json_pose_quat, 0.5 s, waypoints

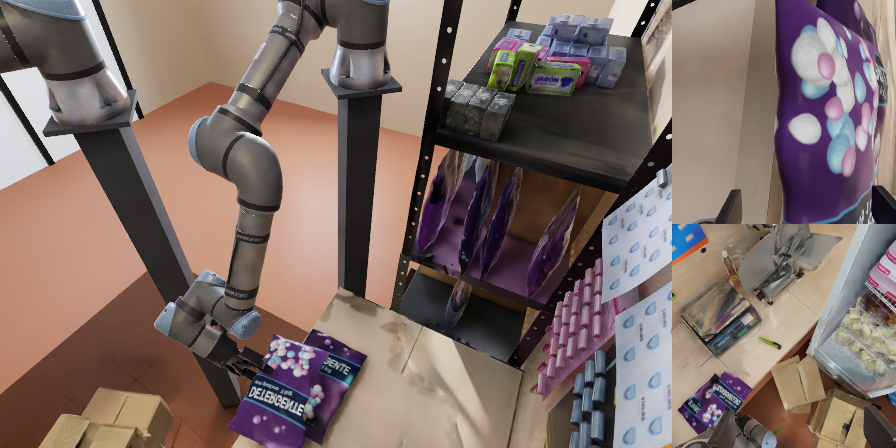R 370 -365 1089, 45 0 -89, 0 -100 -1, 88. L 380 -71 47, 44 68 -59, 31 49 81, 88. Camera 874 -6 1064, -70 20 -69, 27 96 0
{"right": {"position": [0.370, -0.365, 1.089], "rotation": [0.002, -0.973, 0.001, -0.230], "gripper": 0.088}, "left": {"position": [0.380, -0.071, 0.047], "rotation": [0.129, 0.250, 0.855, 0.437], "gripper": 0.088}}

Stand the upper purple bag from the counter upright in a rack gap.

{"left": {"position": [0.388, -0.050, 0.044], "rotation": [0.128, 0.253, 0.853, 0.438], "gripper": 0.047}}
